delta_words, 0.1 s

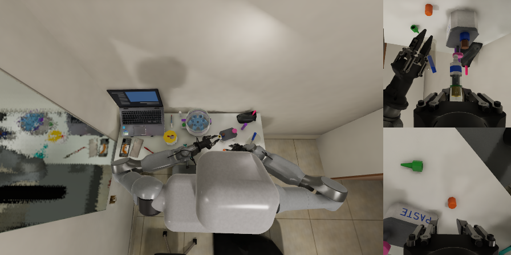R 250 1215 300, -34 87 35, -73 -1 -69, 38. L 167 1074 339, 84 31 45, -48 0 88, 24. Camera 1296, -2 93 36, 100 2 0

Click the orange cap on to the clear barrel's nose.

R left 2 down 11 near 10 tipnear 2 cw 1 tipright 1 L right 0 tipaway 0 close 24
